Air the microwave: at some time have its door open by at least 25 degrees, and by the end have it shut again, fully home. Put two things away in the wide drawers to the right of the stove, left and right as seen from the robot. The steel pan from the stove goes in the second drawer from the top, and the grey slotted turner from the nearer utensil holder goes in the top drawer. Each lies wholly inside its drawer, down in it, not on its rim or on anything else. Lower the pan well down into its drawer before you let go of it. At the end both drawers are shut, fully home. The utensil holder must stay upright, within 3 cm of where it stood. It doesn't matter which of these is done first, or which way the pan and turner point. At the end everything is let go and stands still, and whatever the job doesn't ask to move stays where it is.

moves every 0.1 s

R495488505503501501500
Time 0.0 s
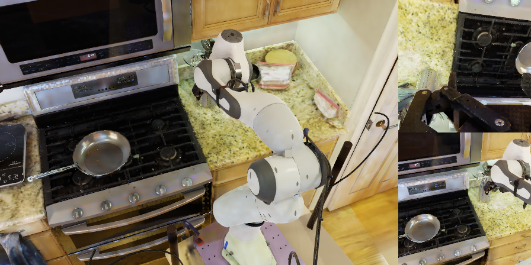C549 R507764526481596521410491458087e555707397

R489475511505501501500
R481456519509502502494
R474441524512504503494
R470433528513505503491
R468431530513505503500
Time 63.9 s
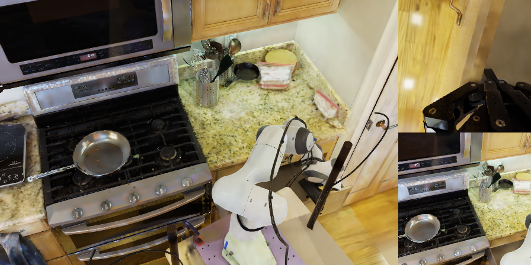C549 R641943521485598512448482584000e580789493

R497496486
R495496492
R494496495
R493496496
R494496496
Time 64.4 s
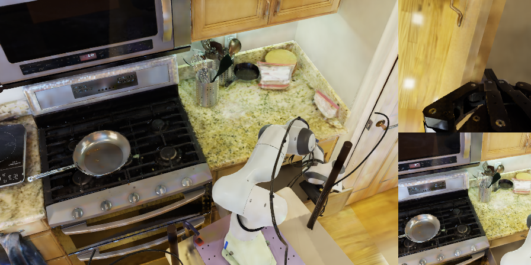C549 R642943518486598512448482583000e582788492

R494496498
R497496499
R499496500
R501497500
R501498500
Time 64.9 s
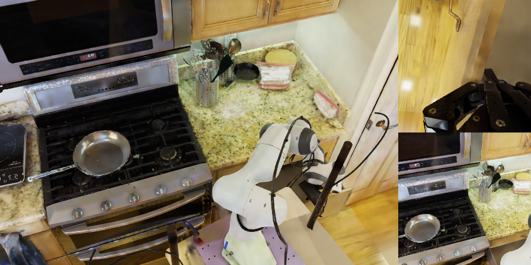C549 R640942517484598513448480583000e583786491

R502499501
R502499501
R502500501
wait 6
R499486507
R497472512
R491450520500498500499
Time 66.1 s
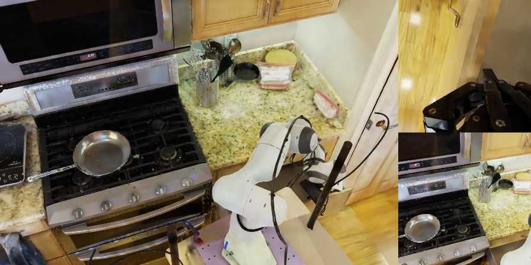C549 R642939519485598514447480583000e582783492

R482433524499495500499
R467421525498489498499
R455414522497484497499
R446412518496480495499
R444412514495476494499
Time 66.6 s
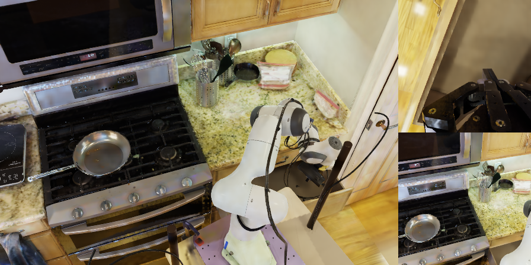C549 R636916529488599511435484574000e572764495

R443415510496475493499
R443419508496474492499
R439426507497474492499
R436431507498474492499e447434469
R430439506499474493499e450439464
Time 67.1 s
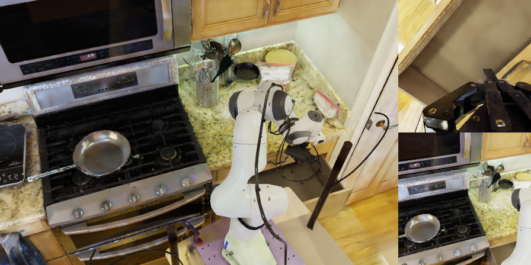C549 R617888535496600503413495548000e551740490

R427444506500474493499
R422451505501474493499
R418456505501474493499
R413462505502475493499
R411465505502475493499
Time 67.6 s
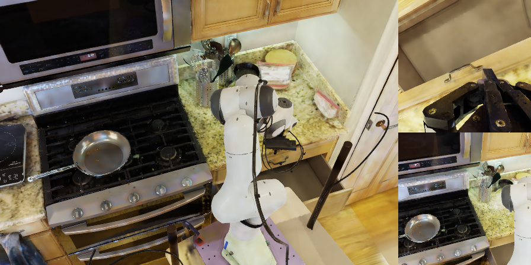C549 R586871540505600503401504510000e533723476

R411467506502476494499
R412468506503476494499
R413468506503477494499
R413469506504477494499
R412470505504477495499
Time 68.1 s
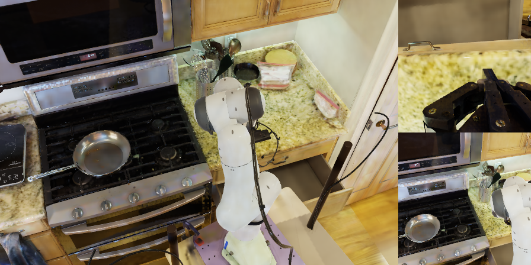C549 R557862542511599507403513479000e521715463

R411472505505476496499e491482460
R412474503506476496499e494484463
R412474502506477496499
R412476500507477497499
R410477499507477497499
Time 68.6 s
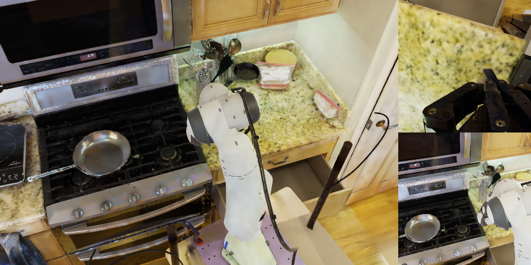C549 R520853542515597517419522445000e516710450

R410479498508477498499
R411480497508477498499
R411483495509477498499
R411484495509477498499
R411486494509477498499
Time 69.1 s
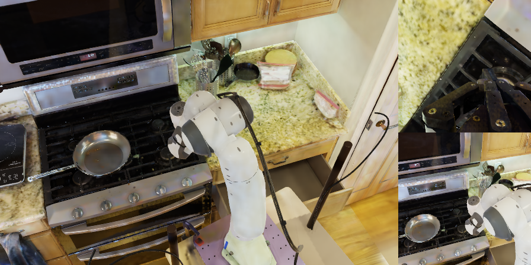C549 R490849537511595528440529425000e511709442

R412488494510477497499
R414492494511477496514
R413496492512477496500e461515483
R413501489512477495506e456519481
R412506486512477495500
